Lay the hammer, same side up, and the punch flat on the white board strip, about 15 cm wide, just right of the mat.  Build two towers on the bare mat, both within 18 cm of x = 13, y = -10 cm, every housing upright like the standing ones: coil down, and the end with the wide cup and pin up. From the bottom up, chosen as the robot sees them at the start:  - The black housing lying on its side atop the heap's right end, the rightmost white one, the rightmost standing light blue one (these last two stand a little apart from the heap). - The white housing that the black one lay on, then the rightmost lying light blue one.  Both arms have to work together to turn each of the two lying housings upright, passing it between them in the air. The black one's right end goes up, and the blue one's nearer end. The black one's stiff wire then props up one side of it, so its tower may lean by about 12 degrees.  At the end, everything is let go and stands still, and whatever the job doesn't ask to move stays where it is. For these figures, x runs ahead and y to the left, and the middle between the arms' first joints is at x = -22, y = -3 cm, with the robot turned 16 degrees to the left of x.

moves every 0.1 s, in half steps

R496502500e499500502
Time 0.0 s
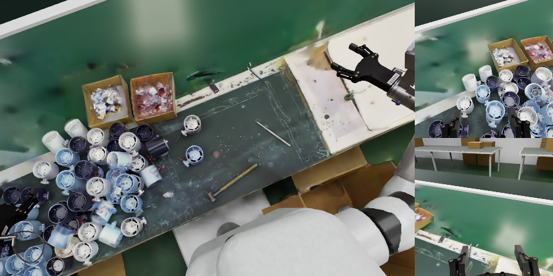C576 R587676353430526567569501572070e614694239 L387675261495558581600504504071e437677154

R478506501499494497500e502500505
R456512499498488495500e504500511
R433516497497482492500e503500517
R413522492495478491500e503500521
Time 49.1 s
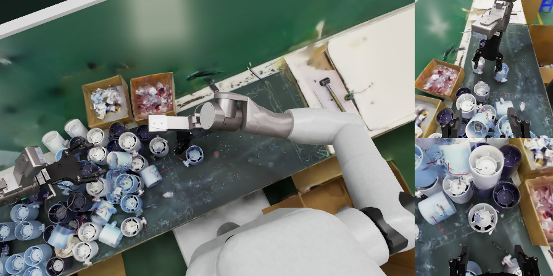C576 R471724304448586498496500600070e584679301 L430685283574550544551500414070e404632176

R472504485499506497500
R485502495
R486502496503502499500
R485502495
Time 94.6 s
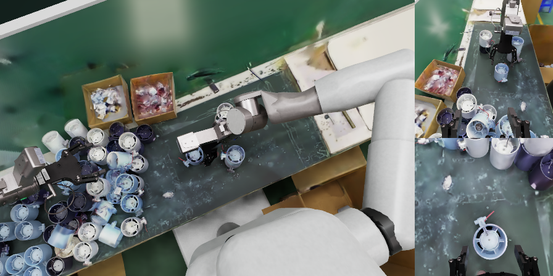C576 R491730295453587483465499594070e593636317 L429685283574550544551500414070e404627178

R486532493
R486530493
R488526492
R490524493
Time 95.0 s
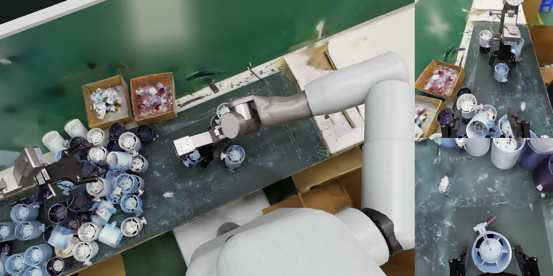C576 R488736294453587483465500594070e589640318 L429685283574550544551500414070e404627178

R493514497498500499470
R498506499498500499470
R500500500500500500480
R501500498500500500486
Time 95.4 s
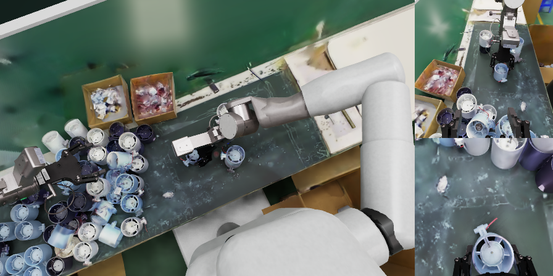C576 R487737294453587483465500594056e588640318 L429685283574550544551500414070e404627178

R501500498500500500486
R501500498500500500486
R501478498
R500458500
R496424505
R496402505
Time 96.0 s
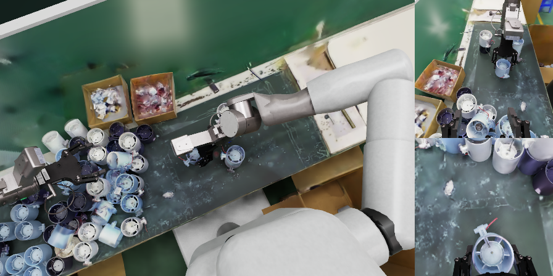C576 R488728293454587482465501594056e590637318 L429685283574550544551500414070e404627178

R494432504e521480499
R496472505e512500499
hold
hold
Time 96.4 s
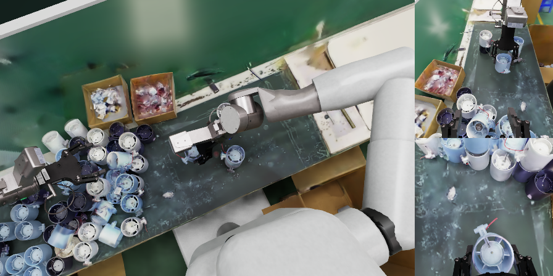C576 R487722294453587483465500594056e593634317 L429685283574550544551500414070e404627178

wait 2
R508484511
R515470520502500496490
R523444540507500494490
R531426548507500494490
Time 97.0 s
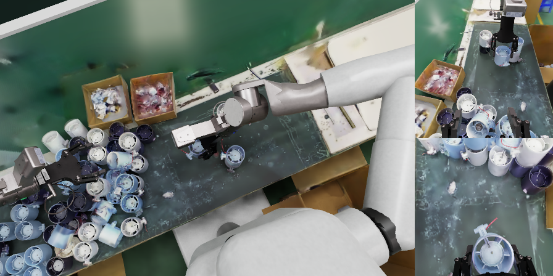C576 R491717296456588483465501594056e595631317 L429685283574550544551500414070e404627178

R537420562510502494490
R540422570512502493490
R540444570512500493490
R541464568511500492490
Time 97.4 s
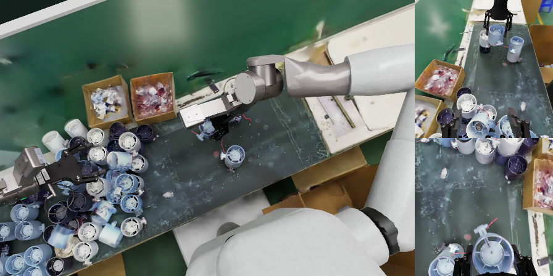C576 R499703308461592489464497593056e602621314 L429685283574550544551500414070e404627178

R540478561509502491490
R533494553508502493490
R528510544507502494490e512504497
R524514533504502495490e510508498
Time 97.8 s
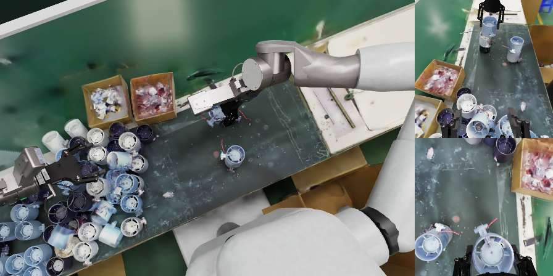C576 R507702319467594494464493593056e605618312 L429685283574550544551500414070e404627178

R518512524502502496490
R515510520
R510512516503500499490
R506512510
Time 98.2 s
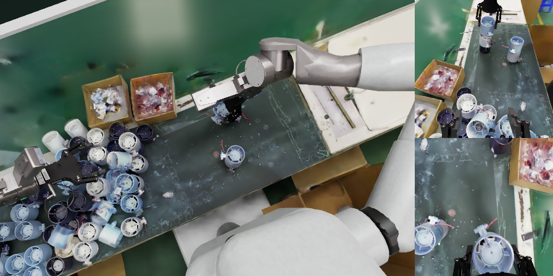C576 R509704322468595495464493593056e606619312 L429685283574550544551500414070e404627178

R504512506
R504512506
R504512506
R504510506
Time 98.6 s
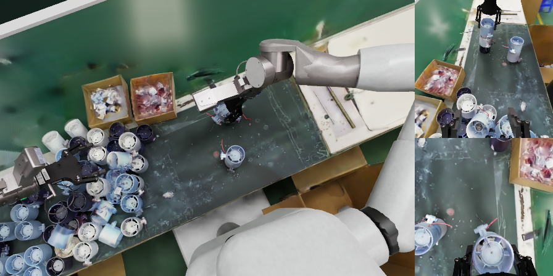C576 R510706323468595496464492593056e607619312 L429685283574550544551500414070e404627178

R504510506
R502508505
R501506503
R501502503
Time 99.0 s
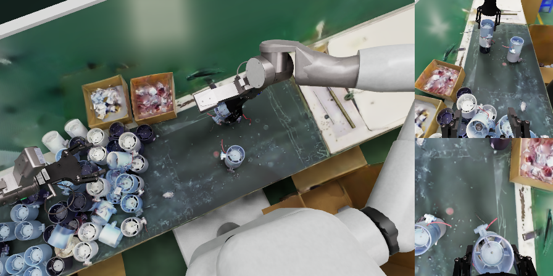C576 R510708323469595496464493593056e607620312 L429685283574550544551500414070e404627178

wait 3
R500504504
R502506505
R503508504501500498490
R503508504
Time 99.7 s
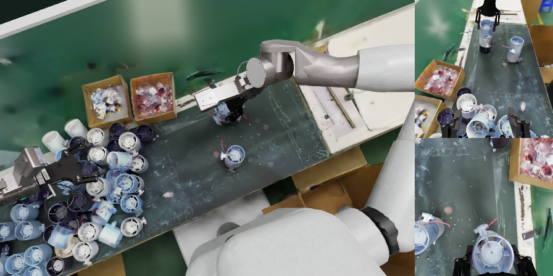C576 R511709324469595496464492593056e607620312 L429685283574550544551500414070e404627178

R501504503501500498516
R500502500500500500516
R498502499500500500513
hold
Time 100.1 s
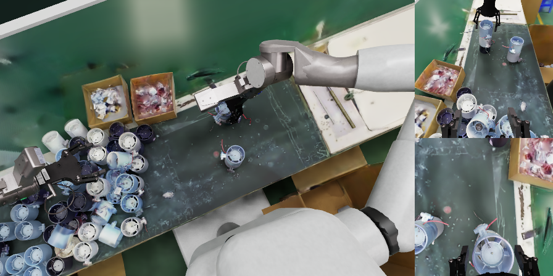C576 R511709324469595496464492593070e607620312 L429685283574550544551500414070e404627178

hold
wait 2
R504486500
R509470500
R516446503
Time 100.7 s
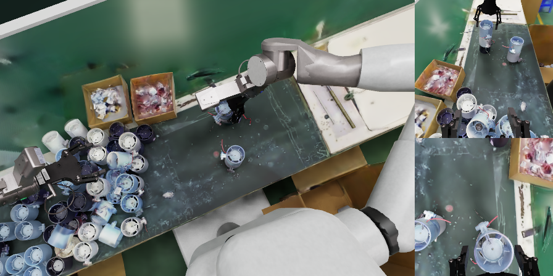C576 R512706324470595496464493593070e608619312 L429685283574550544551500414070e404627178

R520430505
R513438506
R502452505
R499450502
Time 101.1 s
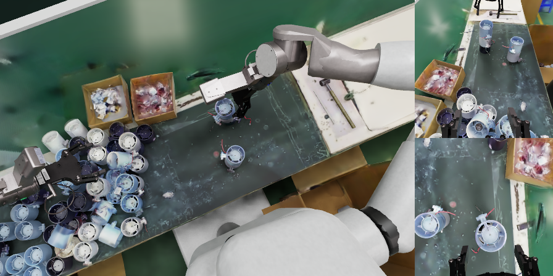C576 R514695325470595496464493593070e611615309 L429685283574550544551500414070e404627178

R497436501
R497454501
R498480504
hold
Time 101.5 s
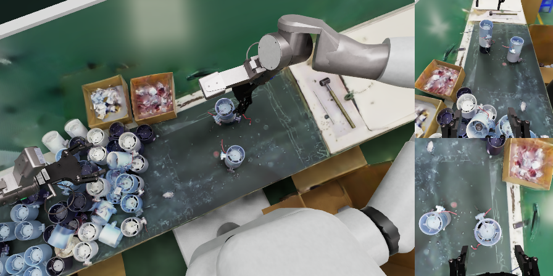C576 R514688325469595496464492593070e612612308 L429685283574550544551500414070e404627178

hold
hold
hold
hold
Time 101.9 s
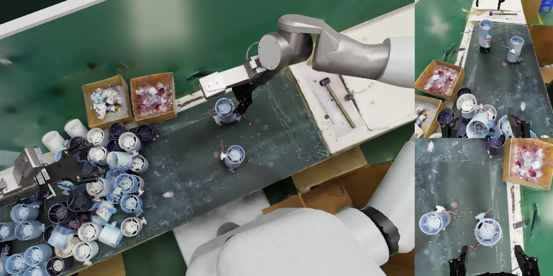C576 R514688325469595496464492593070e612612308 L429685283574550544551500414070e404627178

hold
hold
hold
hold
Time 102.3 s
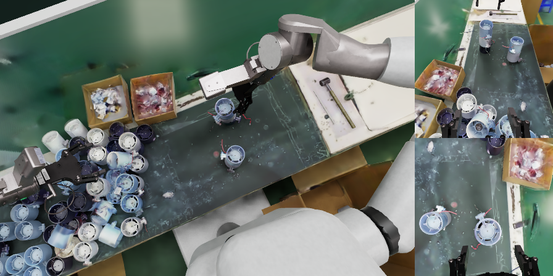C576 R514688325469595496464492593070e612612308 L429685283574550544551500414070e404627178

hold
hold
hold
hold
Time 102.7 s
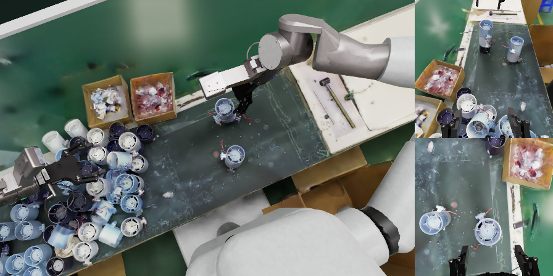C576 R514688325469595496464492593070e612612308 L429685283574550544551500414070e404627178

done
